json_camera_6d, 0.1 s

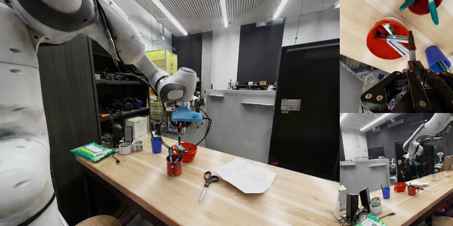R 55 95 762, -5 80 59, -100 -3 -5, 11. Camera 447, -1 -98 -19
{"arm": {"position": [0.055, 0.095, 0.762], "rotation": [0.022, 0.593, -0.805, -0.998, -0.031, -0.050], "gripper": 0.011}}

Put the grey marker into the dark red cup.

{"arm": {"position": [0.022, 0.092, 0.728], "rotation": [0.104, 0.630, -0.770, -0.991, 0.002, -0.133], "gripper": 0.000}}
